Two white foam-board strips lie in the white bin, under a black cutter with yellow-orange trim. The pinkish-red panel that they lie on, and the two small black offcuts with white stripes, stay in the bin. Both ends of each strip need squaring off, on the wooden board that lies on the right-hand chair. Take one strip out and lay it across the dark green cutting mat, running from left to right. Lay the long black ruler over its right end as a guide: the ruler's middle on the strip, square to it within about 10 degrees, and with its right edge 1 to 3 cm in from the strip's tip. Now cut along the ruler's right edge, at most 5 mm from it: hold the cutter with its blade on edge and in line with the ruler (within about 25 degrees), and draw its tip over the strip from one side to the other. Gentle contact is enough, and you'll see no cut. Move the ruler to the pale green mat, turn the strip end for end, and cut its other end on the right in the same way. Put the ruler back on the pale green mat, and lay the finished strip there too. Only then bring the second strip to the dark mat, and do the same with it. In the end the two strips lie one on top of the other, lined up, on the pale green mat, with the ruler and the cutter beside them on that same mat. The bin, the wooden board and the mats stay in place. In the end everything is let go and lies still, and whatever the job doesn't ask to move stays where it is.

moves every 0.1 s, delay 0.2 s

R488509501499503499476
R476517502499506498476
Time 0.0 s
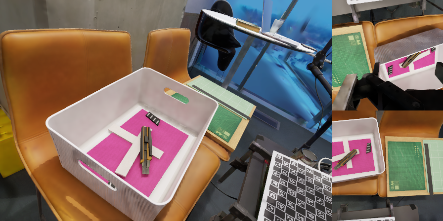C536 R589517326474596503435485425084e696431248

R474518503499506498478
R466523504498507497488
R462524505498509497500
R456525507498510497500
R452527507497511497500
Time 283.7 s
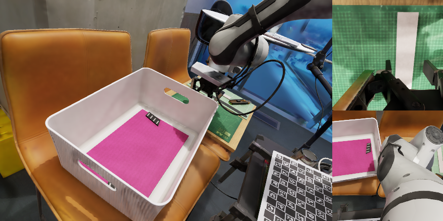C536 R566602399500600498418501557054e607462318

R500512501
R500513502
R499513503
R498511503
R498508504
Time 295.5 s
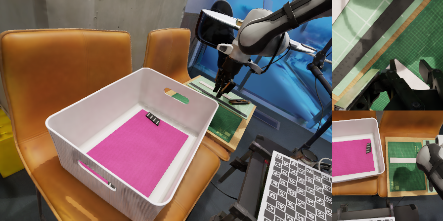C536 R589594419499600497507498400042e634459335

R511506524500528499500
R511509525501528498500
R509512524501528498500
R508515523501528498500
R504518520501525498500
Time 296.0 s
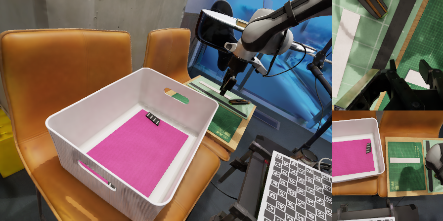C536 R596593424498600497473497404042e634460336

R501520517501520498500
R498520515501516499500
R496519514501513499500
R495518514501509499500
R495517513502506499500
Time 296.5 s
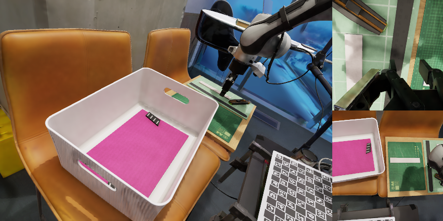C536 R599597427499600497449496414042e633463337

R494517512502504499500
R494516512502503499500
R494513513502502499500
R494511513503502499500
R494509513503502499500
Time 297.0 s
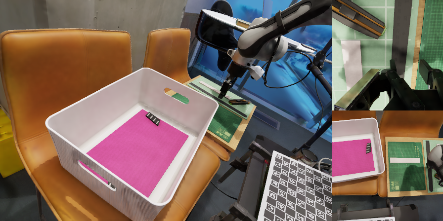C536 R599600427499600496444496417042e632466338

R494508512503502499500
R494508512503501499500
R495508512
R495508511
R496507508
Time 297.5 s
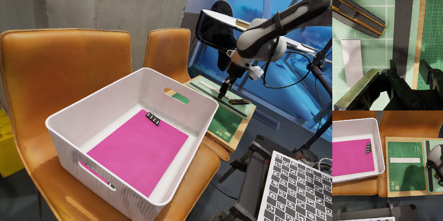C536 R599601428499600496443496418042e632467339

R498504506
R500501503
R501499501
R501497499
R501498498
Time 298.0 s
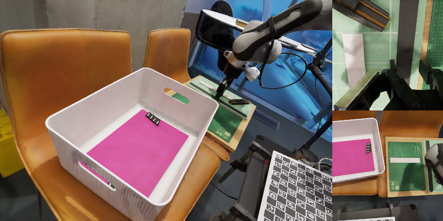C536 R598603431500600498443499418042e630470339

R500498498
R501498498
R501498498
R501498498
R500498498
R501498498
R500502498499501500500
R500506499
R500510499499502500500
R500514499
R500516499
R500517501
R499514502
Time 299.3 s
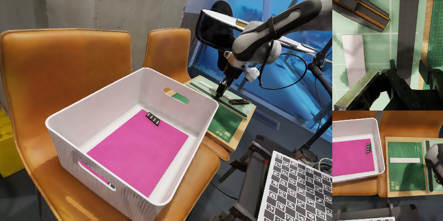C536 R598604430500600498442498419042e630471340

R499510504
R498508505
R498506505
R498506505501501501460
R498506505501501501460
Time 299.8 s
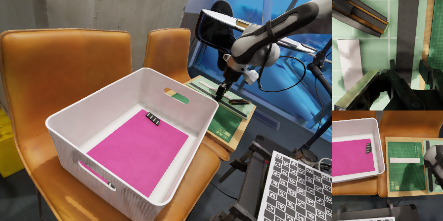C536 R598607429500600497441498419042e630472340

R498506504500500500461
R498506502500500500471
R499506500500500500474
R499506500500500500474
R499506500500500500474
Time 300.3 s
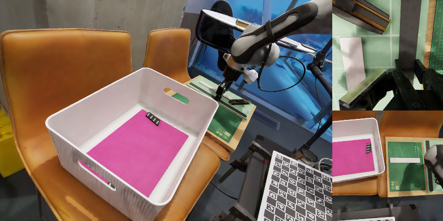C536 R598607431499600498441498419026e630472340

R499506500
R499506500
R499506500
R499506500
R498495499
R496485499
R483474489
R471464479500499500490
R462466468
R461471461
R469479459
R484485466
R491490471
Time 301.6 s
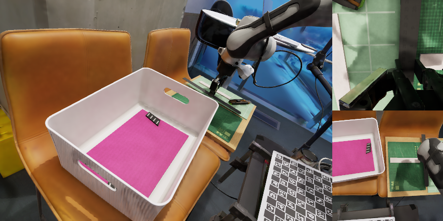C536 R585601427498600500441499419026e626469337

R496493476499499499490
R496495478
R495494480
R497496483
R500497486
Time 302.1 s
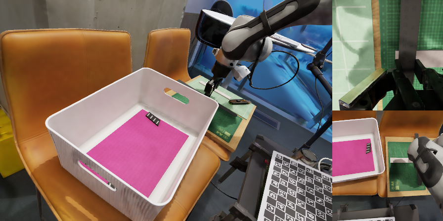C536 R579602420498600498442498419026e623468334

R503499489
R504499491
R504501492
R503502492
R503500493
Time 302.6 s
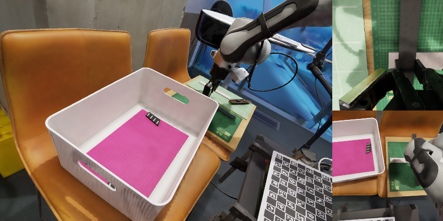C536 R578604418498600498442498419026e622468334

R502497493
R502496493
R502496493
R502496493
R502496493
R502496493
R502496493
R502496493
R503496494
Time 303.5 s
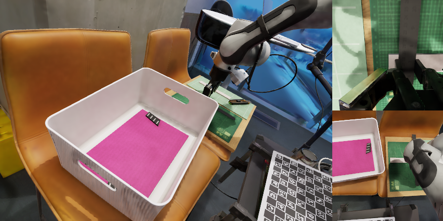C536 R578605417498600499442498419026e622468334

R503496497
R503497500
R502497502
R501497503
R501498503
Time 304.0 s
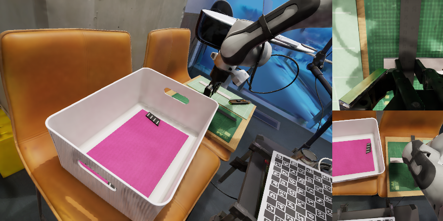C536 R578605415499600498442497419026e622467333

R501499503
R502500502
R502500502
R501500502
hold
hold
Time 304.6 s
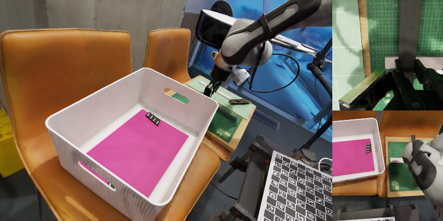C536 R578604416499600498442498418026e622467333

hold
hold
R499500501500500500515
R499500501500500500515
R499500501500500500515
R499500501500500500509
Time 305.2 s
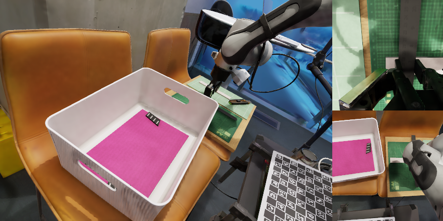C536 R578604416499600498442498418029e622467333

hold
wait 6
R501499500499499499500
R501496500
R504488501499495496500
R508481503499492493500
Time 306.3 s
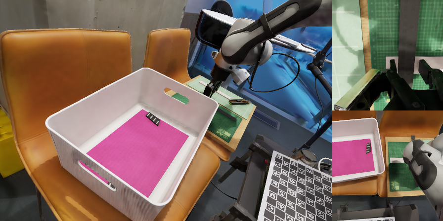C536 R578604416499600498442498418041e622466333

R516475505499487488500
R521471507499483485500
R528472509499480484500
R533475510498479484500
R539480512498478484500
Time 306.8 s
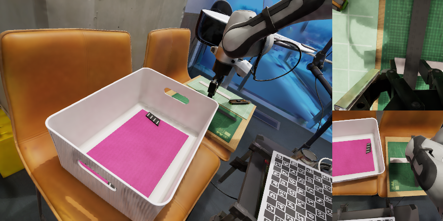C536 R583597418512599498452504412041e621465332

R543483513497478483500
R531489509498484488500
R531491510497484489515
R533493511497483488515
R528494509497485490513
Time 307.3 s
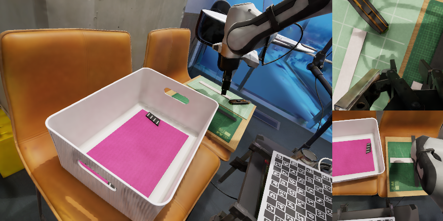C536 R598590423532595501474510404042e620464331

R531497511497484489500
R534499512497483488500
R527501509498485490500
R530505509497484488500
R534508509497482487500
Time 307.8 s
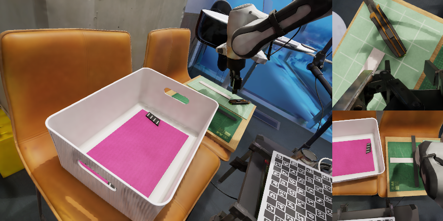C536 R611587428545589506492511401056e620464331

R526508506497485490500
R527512507497484489500
R527513509497482488500
R519513507497484491500
R517517506497483491500
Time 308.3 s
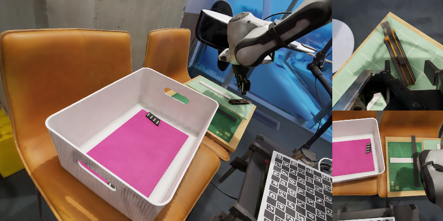C536 R623588432558580513510509401056e619466331

R515518506497483491500
R511516504498485493500
R509517503497486493500
R507517502497487494500
R504516502497488495500
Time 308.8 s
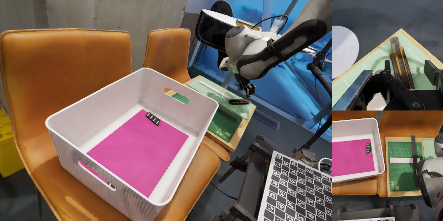C536 R631591436566572522527505404056e617469332

R502516501497489496500
R501516500497490497500
R500516500498491497500
R499516499498492498500
R499517498498493499500
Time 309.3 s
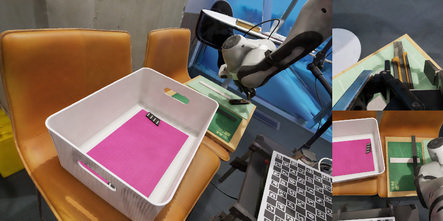C536 R634594437570566528536501407056e615473332

R498515498498495500500
R497513498498496501500
R497510499498496502500
R496509500499497502500
R496508500499497502500
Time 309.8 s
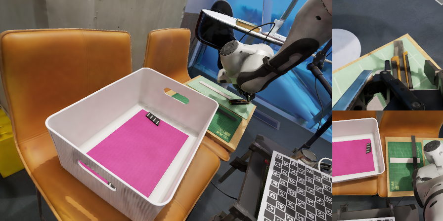C536 R635597437571564530540499408056e614475332

R496508499499497502500
R496507499499497502500
R498505498
R500503498
R500500498
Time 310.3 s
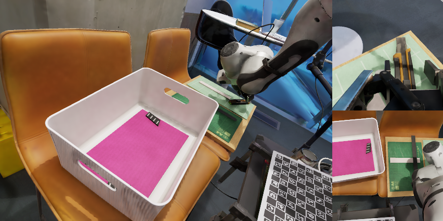C536 R634599437569565531542499409056e613476332

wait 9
R499504499
R498509500499501500500
R498514500
R497518501
R498521501
R497522502
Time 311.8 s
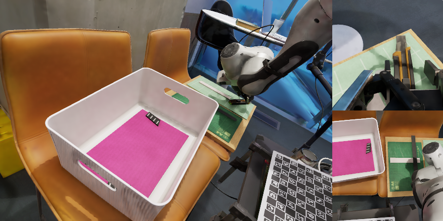C536 R634600437569566531543499410056e613476332

R497518505
R496515506
R495512507
R495510507
R496510507502502501460
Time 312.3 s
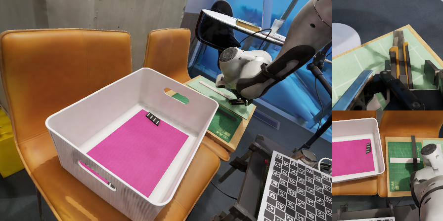C536 R635603435569565531543497410056e613478332

R496510507502502501460
R497509506501501500460
R498507505501501500460
R500505502501501500466
R501504501501501500468
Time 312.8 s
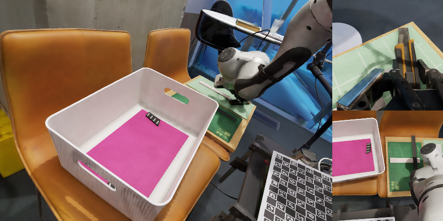C536 R633604436569565531543498410033e612480333

R501504501501501500468
R501503501500501500468
R500503501
R501503501
R501503501
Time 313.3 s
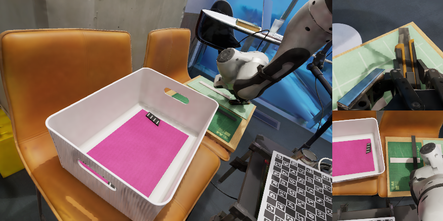C536 R633605437569565531542498409032e612480333

R501503501
R500500500
R500497500
R498488500498499504490
R496480500497498507490
R491470498493495513490
R487460495489492518490
R482454489486491521490
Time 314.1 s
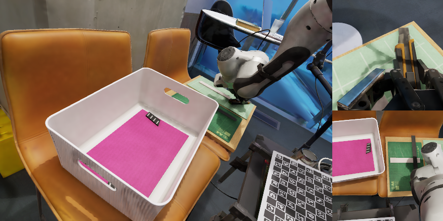C536 R632604438567567531542499409032e614479333

R478451482485490523490
R473453477485489524490
R468458473485488524490
R465463471485487523490
R462467471485487523490
